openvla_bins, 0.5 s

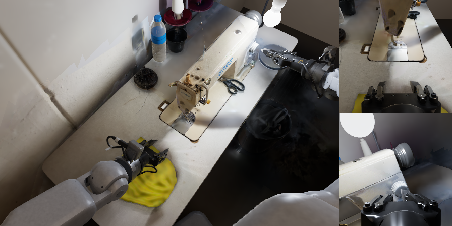R 380 -250 959, -63 -50 59, 78 -35 52, 18. L -28 118 876, 44 -19 88, 81 51 -30, 52. Camera 852, 0 -50 -87

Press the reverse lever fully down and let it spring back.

109 141 134 136 143 113 16 119 139 122 128 128 128 170
